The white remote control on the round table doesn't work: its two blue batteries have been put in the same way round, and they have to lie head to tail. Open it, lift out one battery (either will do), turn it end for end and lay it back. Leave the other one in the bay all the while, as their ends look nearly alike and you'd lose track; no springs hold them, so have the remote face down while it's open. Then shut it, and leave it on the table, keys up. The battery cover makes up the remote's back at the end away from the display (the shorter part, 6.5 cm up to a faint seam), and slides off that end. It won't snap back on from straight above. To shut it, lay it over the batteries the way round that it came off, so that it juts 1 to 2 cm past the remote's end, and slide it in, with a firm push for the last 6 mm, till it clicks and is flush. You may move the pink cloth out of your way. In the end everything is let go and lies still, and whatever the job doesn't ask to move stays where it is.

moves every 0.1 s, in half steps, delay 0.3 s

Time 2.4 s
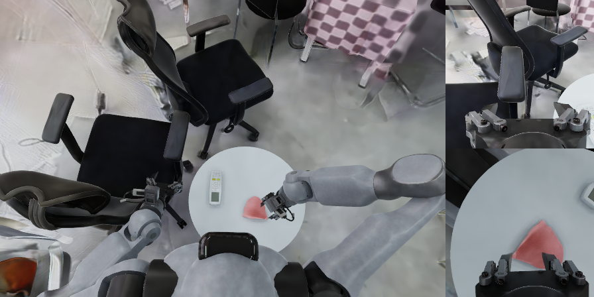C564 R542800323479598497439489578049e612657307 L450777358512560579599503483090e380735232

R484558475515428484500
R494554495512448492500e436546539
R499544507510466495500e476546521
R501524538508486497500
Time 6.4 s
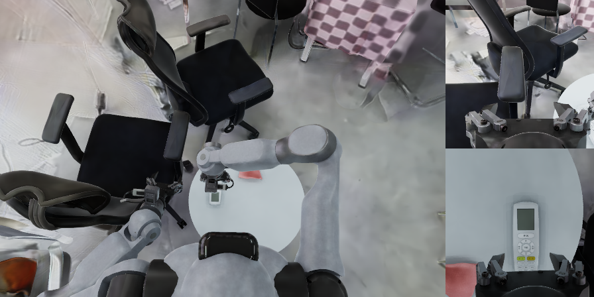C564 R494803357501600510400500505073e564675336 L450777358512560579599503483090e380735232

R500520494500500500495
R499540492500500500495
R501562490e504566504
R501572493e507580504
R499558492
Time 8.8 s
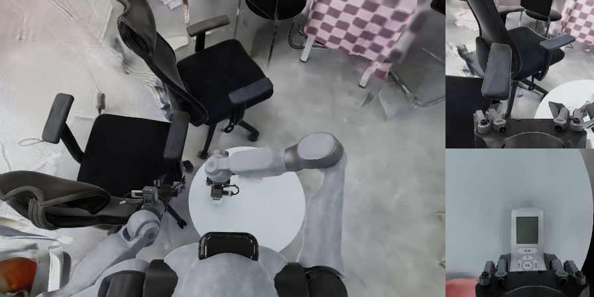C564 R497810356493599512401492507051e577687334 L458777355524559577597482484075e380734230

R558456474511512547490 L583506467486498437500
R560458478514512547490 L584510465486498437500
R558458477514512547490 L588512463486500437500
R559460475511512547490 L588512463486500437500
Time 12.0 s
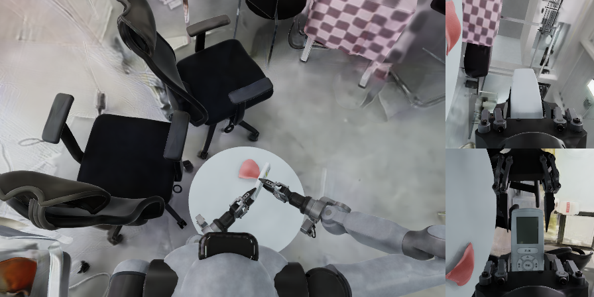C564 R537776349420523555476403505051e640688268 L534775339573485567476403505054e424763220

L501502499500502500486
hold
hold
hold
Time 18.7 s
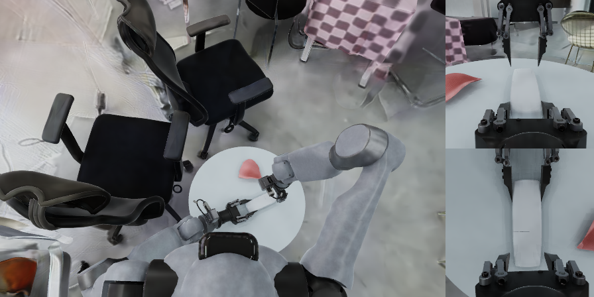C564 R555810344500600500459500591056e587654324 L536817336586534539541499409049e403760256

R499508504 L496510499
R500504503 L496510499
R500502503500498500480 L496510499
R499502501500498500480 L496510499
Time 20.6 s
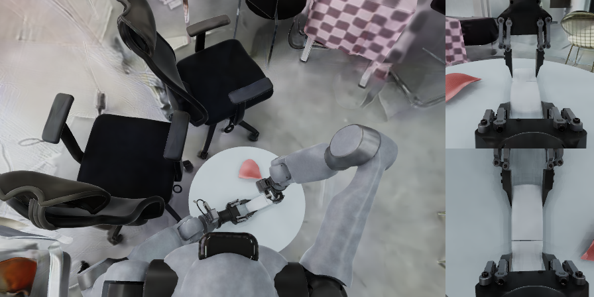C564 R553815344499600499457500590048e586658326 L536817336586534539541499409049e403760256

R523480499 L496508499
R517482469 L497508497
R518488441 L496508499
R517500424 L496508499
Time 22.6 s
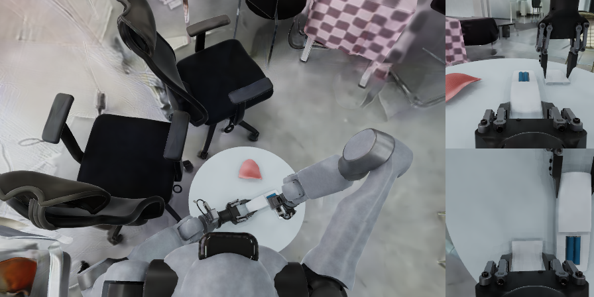C564 R564818329500600500458500591048e594658323 L536817336586534539541499409049e403760256

L497508497
R499486501500504500500 L496508499
R499472501500506500500 L496508499
R491466510500532500491 L497508497
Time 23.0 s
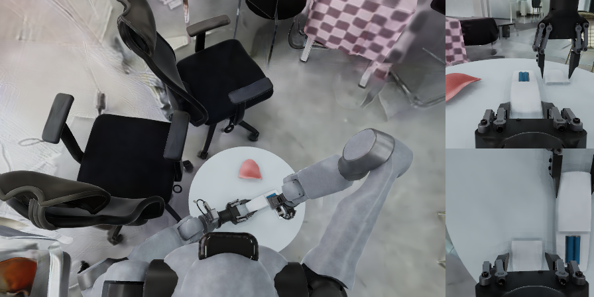C564 R564818329500600500458500591059e594658322 L536817336586534539541499409049e403760256

R486468519500556500491 L496508499
R479480530500574503494 L496510499
R477490538501588501500 L496508499
R477496538501590501500e515522498 L496508499
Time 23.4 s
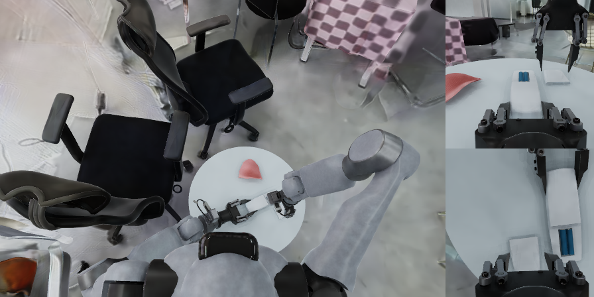C564 R563814330501600499474501597054e597656320 L536817336586534539541499409049e403760256

R474496536500590503500e500514506 L497508497
R481496537500586500500 L496508499
R479496535500584500500 L496508499
R481502531500572500500e477502517 L497508497
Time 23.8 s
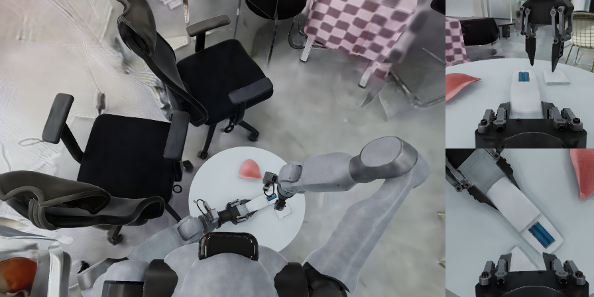C564 R558811337499600499538501592051e603660317 L536817336586534539541499409049e403760256

R485508526500560500500e459490525 L497508497
R497510521503540497500 L496508499
R501508514501526499500 L496508499
R497506503500512500500 L496508499
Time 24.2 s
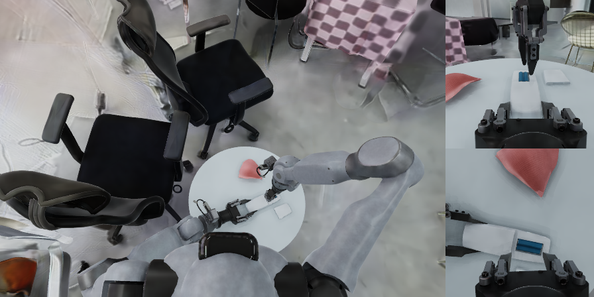C564 R554811343499600499583502556051e602663319 L536817336586534539541499409049e403760256

R497502503e486492507 L496508499
Re488490505 L497508497
L496508499
L496508499
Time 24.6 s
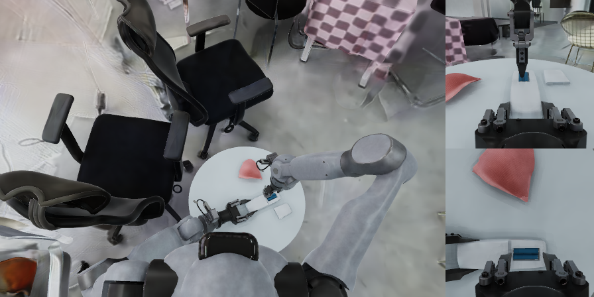C564 R554813345500600500591500542051e599663321 L536817336586534539541499409049e403760256

L496508499
L496508499
L497508497
R499508501 L496508499
R499518501 L496508499
R500520500 L497508497
R500516500e477500514 L496508499
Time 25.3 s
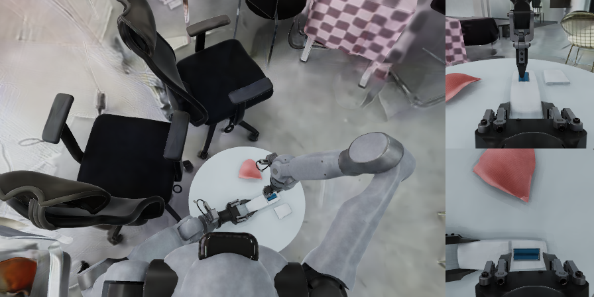C564 R553813345500600500591500542051e598662322 L536817336586534539541499409049e403760256

R500508503e477494511 L496508499
R503502503 L496508499
R503502503500500500487 L497508497
R503504503500500500487 L497508497
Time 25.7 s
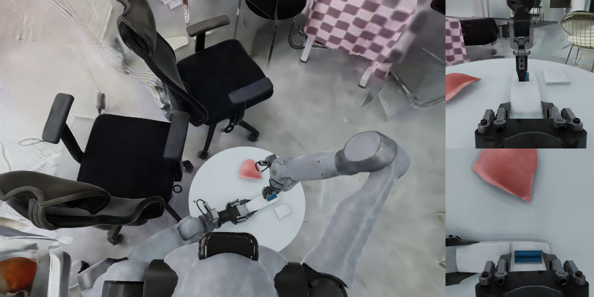C564 R553816345499600500591501542051e596663323 L536817336586534539541499409049e403760256

R506504502500500500490 L496508499
R503504500500500500495e490498505 L496508499
R503504500500500500495e490498505 L497508497
R503504500500500497495 L497508497
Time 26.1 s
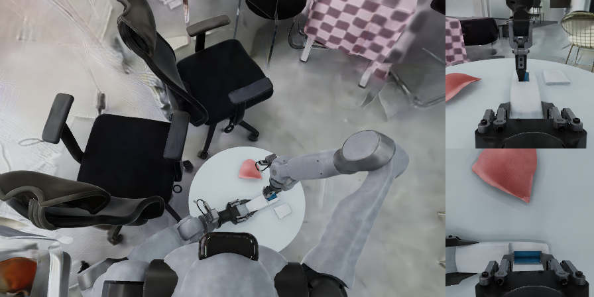C564 R553816346499600500591501542043e595663324 L536817336586534539541499409049e403760256

R503504500500500497505 L497508497
L497508497
L497508497
L496508499
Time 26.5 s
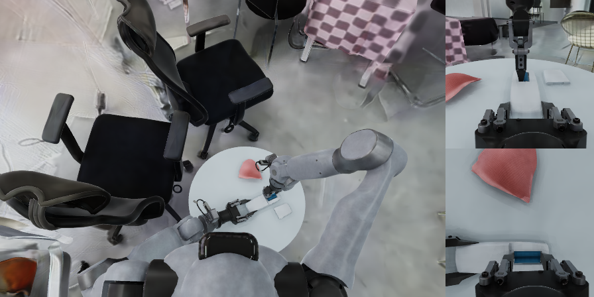C564 R553816346499600500591501542043e593662324 L536817336586534539541499409049e403760256

R501496499 L496508499
R501490499 L497508497
R501482501500482500500 L497508497
R501478501500464500500 L497508497
R501484501500434500500e457462507 L497508497
R500490497500410500500e437460514 L497508497
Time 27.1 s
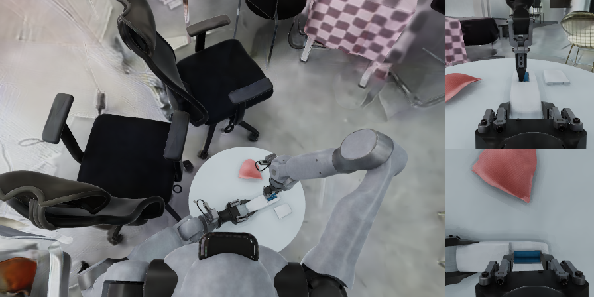C564 R553815346500600500590500544043e592661324 L536817336586534539541499409049e403760256

R507492498500404497500 L497508497
R507494498500404497500 L497508497
R504496501500404500500 L497508497
R504496498500402500500 L497508497
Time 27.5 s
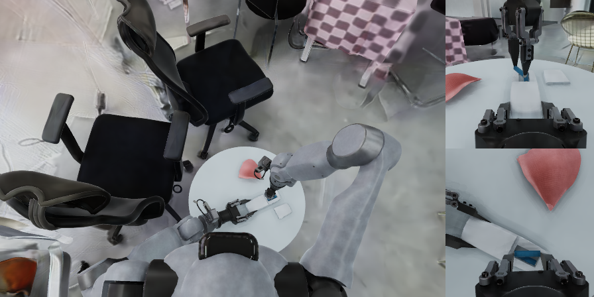C564 R553812346499600500554501584043e585654325 L536817336586534539541499409049e403760256

R506498500503404500500e483490501 L496508499
R504498498501404501500e499496499 L497508497
R498500496500404503500 L497508497
R500500500501402501500 L496508499
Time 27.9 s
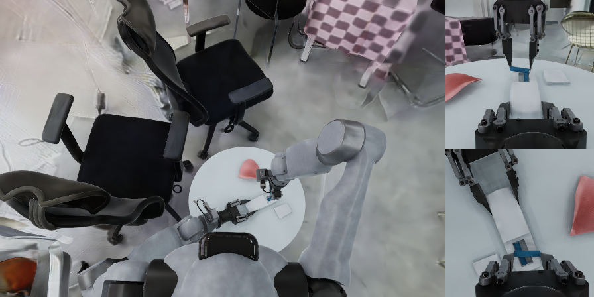C564 R553811346499600500484500599043e576650327 L536817336586534539541499409049e403760256

R503498500501402501500e499498499 L497508497
R504498498501404501500e520502496 L497508497
R496500499502406504500 L497508497
R494502498502404504500 L497508497
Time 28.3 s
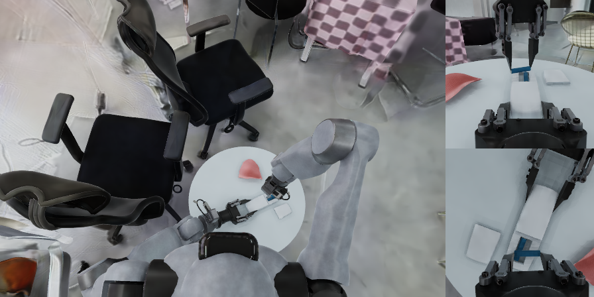C564 R554811346497600500421498561043e572649327 L536817336586534539541499409049e403760256

R501506499500414506500e524510497 L496508499
R503508500499424507500e548518497 L496508499
R496510504499448510500 L497508497
R493510502499464510500 L497508497
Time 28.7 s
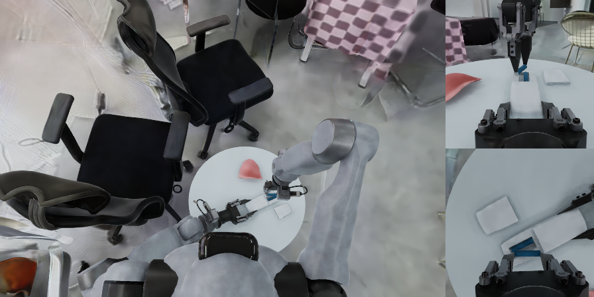C564 R553811346495600498400495494043e572649327 L536817336586534539541499409049e403760256

R499506501500482506500e520512499 L496508499
R503504500e518508497 L497508497
L497508497
L496508499
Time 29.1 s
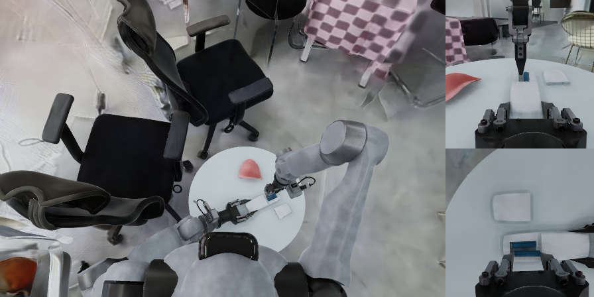C564 R553812346490599495409489459043e578651326 L536817336586534539541499409049e403760256

L496508499
L497508497
L497508497
L496508499
L496508499
R501506501 L497508497
R501512501 L497508497
R501510501 L496508499
R503504503e525512496 L497508497
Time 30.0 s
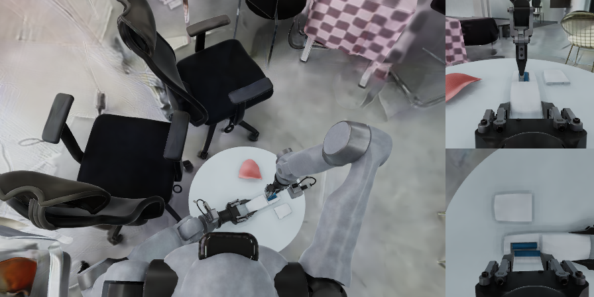C564 R553813346490599495410489458043e580652326 L536817336586534539541499409049e403760256

R506502505e529512494 L497508497
R500504503502502494500 L497508497
R499506501506500487500 L497508497
R497508497506498487500 L497508497
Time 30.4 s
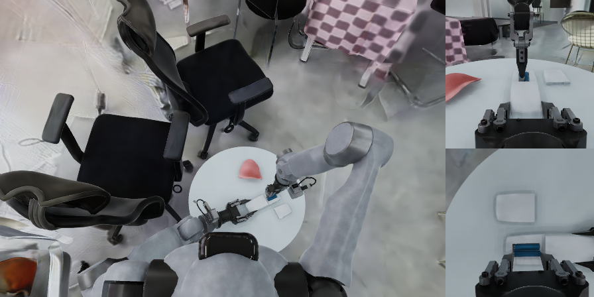C564 R554814346491599495410490458043e582654326 L536817336586534539541499409049e403760256

R498508496505500488500e500512506 L497508497
R497504497502500491500e510512501 L497508497
R497502497 L497508497
L497508497
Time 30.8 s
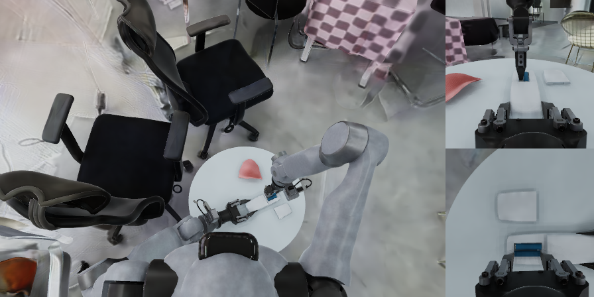C564 R554815346498600499409498458043e580655327 L536817336586534539542499409049e403760256

L497508497
L497508497
L497508497
L497508497
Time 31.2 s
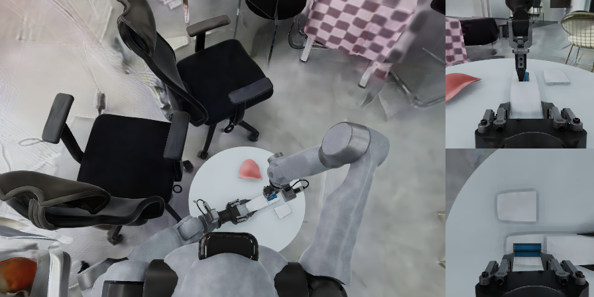C564 R554816346501600500409501458043e581657328 L536817336586534539542499409049e403760256

L497508497
R500500497500500500514 L497508497
R500500497500500500506 L497508497
L497508497
Re514504496 L497508497
R501488499500504500500e522496490 L497508497
R500478497500506503500 L497508497
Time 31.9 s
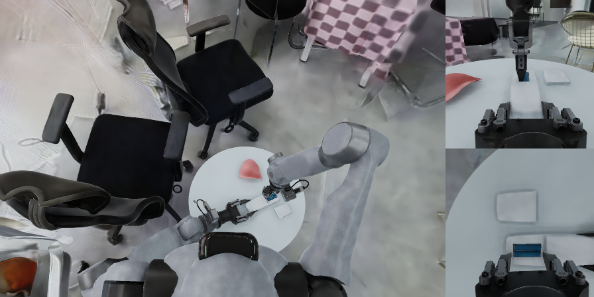C564 R554816346501600500409501458051e581657327 L536817336586534539542499409049e403760256

R505474491501532501510 L497508497
R513476482500556500510 L497508497
R517486472500574500508 L497508497
R520492472500586500500 L497508497
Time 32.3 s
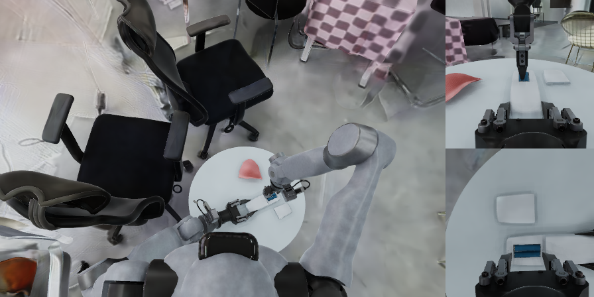C564 R554813345500600500406500465051e585656326 L536817336586534539542499409049e403760256

R521496465500588500500 L497508497
R522496466500588500500 L497508497
R519500463499582501500 L497508497
R518504468499578501500 L497508497
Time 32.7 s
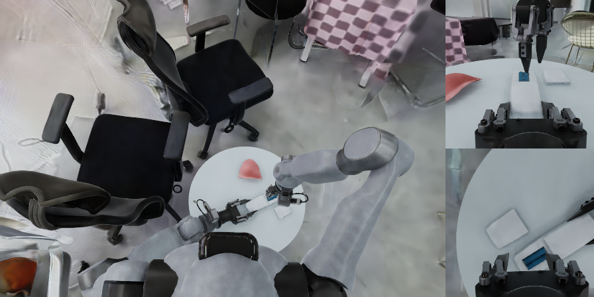C564 R558811341500600500401500513059e593655322 L536817336586534539542499409049e403760256

R514512469499568501500 L497508497
R511520475499560501500 L497508497
R506518481500544500500 L497508497
R503512487500530500500e515516492 L497508497
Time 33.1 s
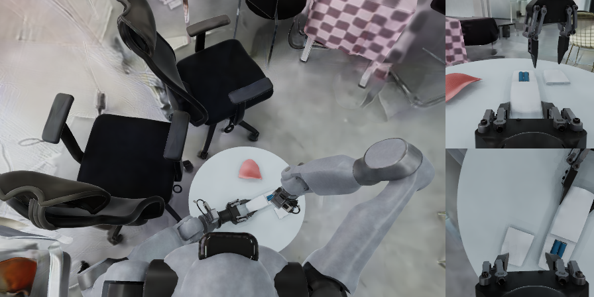C564 R563812334500600500433500574059e606660315 L536817336586534539542499409049e403760256

R498504493499514501500 L497508497
L497508497
L497508497
L497508497
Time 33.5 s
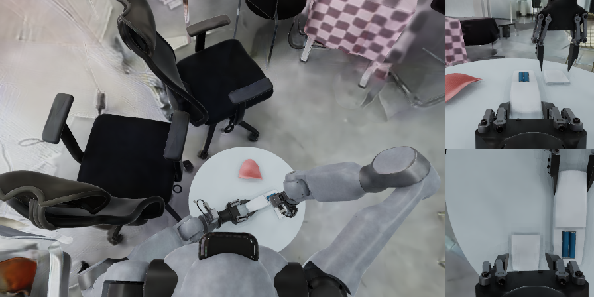C564 R565815330500600500457501590059e611665312 L536817336586534539542499409049e403760256

L497508497
L497508497
L497508497
L497508497
R499504499 L497508497
R494508498 L497508497
R493514496 L497508497
R491516498 L497508497
R493514499 L497508497
R496508502 L497508497
